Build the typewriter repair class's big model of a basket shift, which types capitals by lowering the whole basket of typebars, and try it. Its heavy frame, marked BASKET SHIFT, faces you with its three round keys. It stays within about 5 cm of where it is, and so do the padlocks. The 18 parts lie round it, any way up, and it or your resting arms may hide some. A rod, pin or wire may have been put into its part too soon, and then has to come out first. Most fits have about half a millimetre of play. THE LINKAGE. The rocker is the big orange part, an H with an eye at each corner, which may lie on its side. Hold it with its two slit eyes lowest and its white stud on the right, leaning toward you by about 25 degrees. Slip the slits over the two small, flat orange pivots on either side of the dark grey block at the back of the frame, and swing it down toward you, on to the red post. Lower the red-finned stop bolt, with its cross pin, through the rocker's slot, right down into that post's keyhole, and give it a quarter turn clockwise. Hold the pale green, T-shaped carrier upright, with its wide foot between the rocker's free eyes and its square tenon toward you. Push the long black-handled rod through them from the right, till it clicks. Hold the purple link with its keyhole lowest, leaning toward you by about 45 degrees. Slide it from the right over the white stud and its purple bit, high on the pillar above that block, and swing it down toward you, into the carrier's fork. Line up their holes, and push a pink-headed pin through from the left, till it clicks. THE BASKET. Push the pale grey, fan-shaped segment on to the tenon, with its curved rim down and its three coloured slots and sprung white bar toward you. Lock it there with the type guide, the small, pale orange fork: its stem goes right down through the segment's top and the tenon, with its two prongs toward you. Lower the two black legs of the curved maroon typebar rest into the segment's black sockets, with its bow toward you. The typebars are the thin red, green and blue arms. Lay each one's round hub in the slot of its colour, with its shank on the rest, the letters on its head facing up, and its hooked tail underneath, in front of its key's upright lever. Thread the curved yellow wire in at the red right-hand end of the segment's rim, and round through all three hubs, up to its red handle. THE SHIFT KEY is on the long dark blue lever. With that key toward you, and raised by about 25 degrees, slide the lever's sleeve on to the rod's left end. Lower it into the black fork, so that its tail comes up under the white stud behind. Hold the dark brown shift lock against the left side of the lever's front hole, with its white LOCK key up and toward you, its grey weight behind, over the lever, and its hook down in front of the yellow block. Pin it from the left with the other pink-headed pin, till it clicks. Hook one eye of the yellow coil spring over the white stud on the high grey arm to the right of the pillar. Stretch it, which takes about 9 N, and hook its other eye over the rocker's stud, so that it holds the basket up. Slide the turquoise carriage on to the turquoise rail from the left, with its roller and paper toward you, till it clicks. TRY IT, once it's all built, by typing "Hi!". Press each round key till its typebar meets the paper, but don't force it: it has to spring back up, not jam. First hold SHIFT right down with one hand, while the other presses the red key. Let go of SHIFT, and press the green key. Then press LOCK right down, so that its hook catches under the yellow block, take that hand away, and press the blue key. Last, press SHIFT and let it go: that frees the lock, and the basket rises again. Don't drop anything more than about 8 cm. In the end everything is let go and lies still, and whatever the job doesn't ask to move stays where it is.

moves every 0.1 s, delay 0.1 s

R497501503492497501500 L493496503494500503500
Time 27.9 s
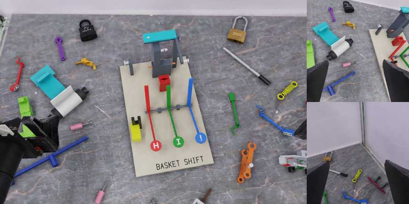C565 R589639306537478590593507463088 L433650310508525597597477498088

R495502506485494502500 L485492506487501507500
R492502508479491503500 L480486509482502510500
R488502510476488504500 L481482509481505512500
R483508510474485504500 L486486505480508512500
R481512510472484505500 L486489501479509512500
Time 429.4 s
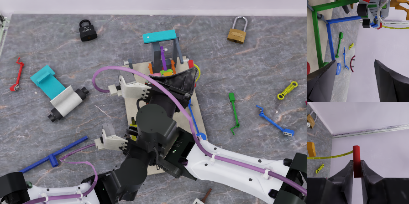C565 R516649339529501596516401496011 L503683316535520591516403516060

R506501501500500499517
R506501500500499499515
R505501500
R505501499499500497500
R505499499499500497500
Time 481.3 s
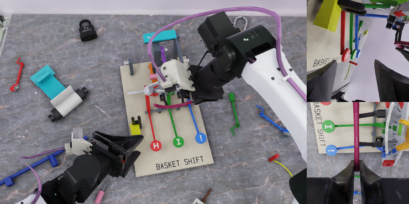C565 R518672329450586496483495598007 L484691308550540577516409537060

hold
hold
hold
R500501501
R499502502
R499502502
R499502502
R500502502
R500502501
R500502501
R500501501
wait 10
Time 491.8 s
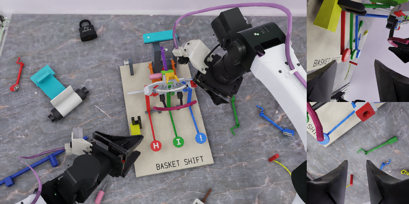C565 R536678335474596511551504586029 L484691308550540577516409537060

R526525511496533490500
R526525511496533489500
R526526510496533489500
R526525510497533489500
R526524510498532489500
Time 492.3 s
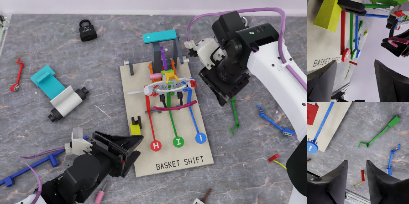C565 R543686338489599510576502564029 L484691308550540577516409537060

R526524510498532489500
R527525510498533489500
R526525510498532490500
R524522510499529490500
R520517510500525491500
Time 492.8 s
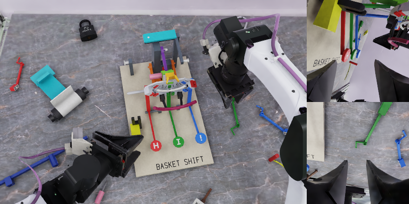C565 R551696339502600504593497536029 L484691308550540577516409537060

R517512510502521492500
R514509509502517493500
R514507508503515494500
R514507508503514494500
R514508508502513494500
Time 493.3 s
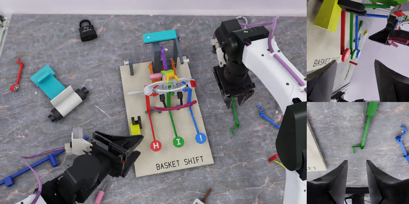C565 R553700340508600502598492521029 L484691308550540577516409537060

R514508507502513494500
R513508507502511495500
R512505506502509495500
R510502506503507496500
R509501506503505496500
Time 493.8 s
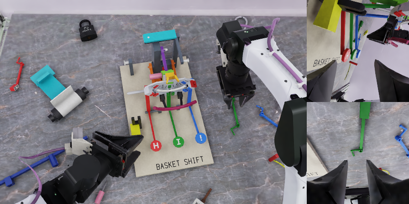C565 R555702341510599501599490513029 L484691308550540577516409537060

R509500505503505496500
R509500505502504496500
R509500505502504497500
R508500505502503497500
R506500503502503498500
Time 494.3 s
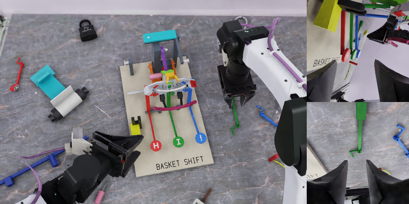C565 R556702342512599502599488510029 L484691308550540577516409537060

R503500502
hold
hold
hold
hold
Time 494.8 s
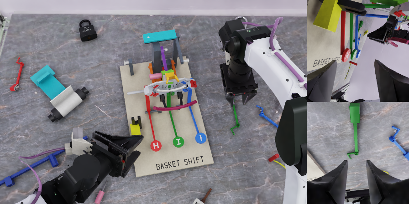C565 R557702342514599503599486508029 L484691308550540577516409537060

R499500498
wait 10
R499502500500499500500
R498505500500499499500
R498507500
R499509501500499498500
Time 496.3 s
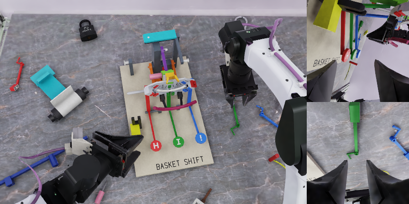C565 R557703342514599502599486508029 L484691308550540577516409537060

R499510501
R500510501500499497500
R500512501500499496500
R500513501500499496500
R499514501500499496500
